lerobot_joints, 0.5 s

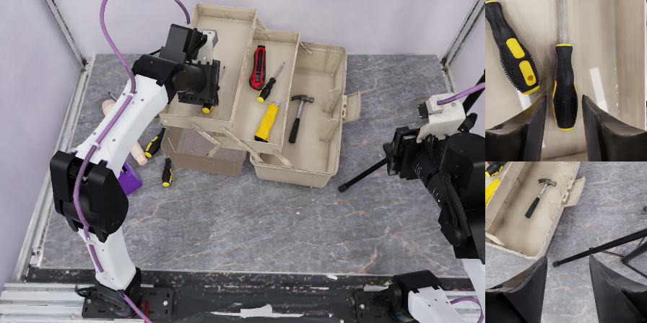R joints 10 40 57 -37 1 0, 248 -255 306, 92 17 -34, 18 -98 0, 46. L joints -21 104 101 -48 2 -9, 427 131 216, 57 -27 -77, -25 -96 14, 34. Camera -169 17 962, 50 3 -87, 2 -100 -3
{"right_j1.pos": 10.5, "right_j2.pos": 40.2, "right_j3.pos": 57.1, "right_j4.pos": -36.6, "right_j5.pos": 0.5, "right_j6.pos": 0.3, "right_grip.pos": 51, "left_j1.pos": -20.6, "left_j2.pos": 104.5, "left_j3.pos": 101.3, "left_j4.pos": -47.6, "left_j5.pos": 2.4, "left_j6.pos": -9.4, "left_grip.pos": 38}

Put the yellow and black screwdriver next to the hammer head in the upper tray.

{"right_j1.pos": 10.5, "right_j2.pos": 40.2, "right_j3.pos": 57.1, "right_j4.pos": -36.6, "right_j5.pos": 0.5, "right_j6.pos": 0.3, "right_grip.pos": 51, "left_j1.pos": -22.8, "left_j2.pos": 104.6, "left_j3.pos": 121.5, "left_j4.pos": -64.7, "left_j5.pos": -7.2, "left_j6.pos": -13.0, "left_grip.pos": 37}
